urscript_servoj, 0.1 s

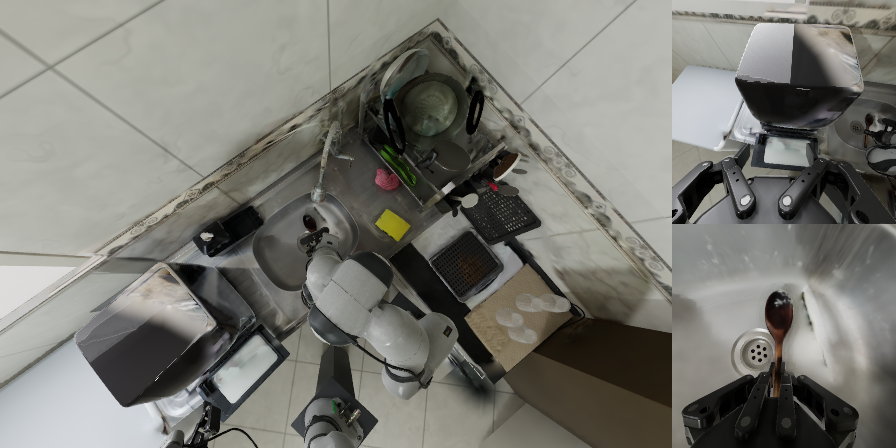R joints 0 39 2 -149 23 209 1, 458 -272 51, 34 -17 -93, -39 -92 3, 13. L joints 4 -64 6 -158 4 124 7, 352 269 543, 51 3 -86, 1 -100 -3, 90. Camera 325 -225 1315, 11 -12 -99, -75 -66 0
servoj([-0.0076, 0.6816, 0.0382, -2.6049, 0.4027, 3.6547, 0.0155]) # right
rq_move(218) # right
servoj([0.0717, -1.1213, 0.1073, -2.7638, 0.0682, 2.1659, 0.1142]) # left
rq_move(0) # left

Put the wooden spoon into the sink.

servoj([-0.0346, 0.7364, 0.0538, -2.5611, 0.3615, 3.6746, 0.0600]) # right
rq_move(254) # right
